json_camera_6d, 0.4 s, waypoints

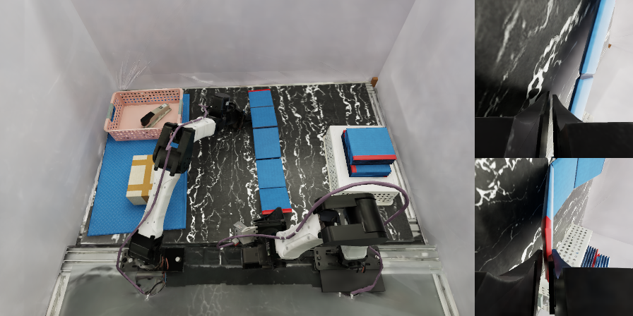R 130 176 950, -6 -57 82, -8 -82 -57, 8. L 57 -169 1212, 61 -24 76, 30 -81 -50, 0. Camera 960, -5 -52 -85
{"right": {"position": [0.130, 0.176, 0.950], "rotation": [-0.995, 0.100, -0.003, -0.081, -0.817, -0.572], "gripper": 0.008}, "left": {"position": [0.057, -0.169, 1.212], "rotation": [-0.734, -0.533, 0.421, 0.304, -0.812, -0.498], "gripper": 0.000}}

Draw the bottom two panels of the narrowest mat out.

{"right": {"position": [0.136, 0.179, 0.952], "rotation": [-0.993, 0.119, 0.012, -0.104, -0.805, -0.584], "gripper": 0.000}, "left": {"position": [0.038, -0.189, 1.187], "rotation": [-0.749, -0.527, 0.401, 0.283, -0.802, -0.526], "gripper": 0.000}}
